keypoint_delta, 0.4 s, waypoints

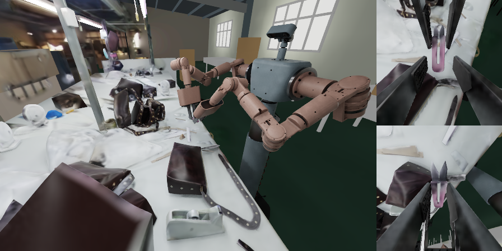R 26 410 859, 15 97 -20, 80 0 59, 25. L 56 415 823, -37 79 49, 80 0 60, 43. Camera 652, 0 48 88, 100 1 0

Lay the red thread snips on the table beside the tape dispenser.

R499492500518500514479500485 L500500500494500495507500505
